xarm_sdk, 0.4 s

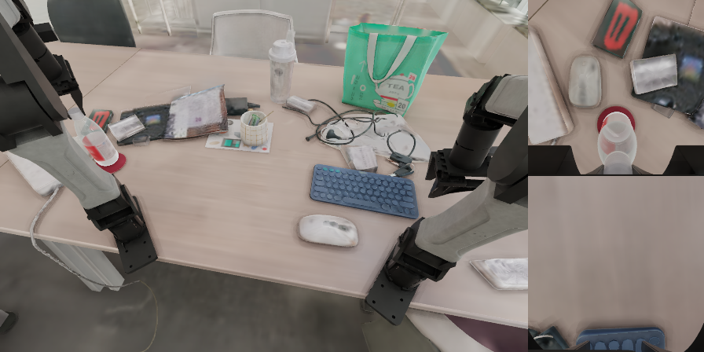R 211 -394 64, -1 -25 -97, -99 11 -2, 54. L 194 482 184, 26 23 -94, 66 -75 0, 25. Camera -218 -49 542, 63 10 -77, 16 -99 0
right.set_servo_cartesian([211.3, -394.5, 63.9, -178.9, -14.6, -96.7])
right.set_gripper_position(616)
left.set_servo_cartesian([194.1, 482.1, 184.1, -179.8, -20.2, 41.6])
left.set_gripper_position(289)

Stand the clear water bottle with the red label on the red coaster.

right.set_servo_cartesian([211.4, -394.6, 64.0, -178.8, -14.7, -96.7])
right.set_gripper_position(624)
left.set_servo_cartesian([195.0, 480.7, 175.0, -180.0, -20.2, 41.8])
left.set_gripper_position(201)
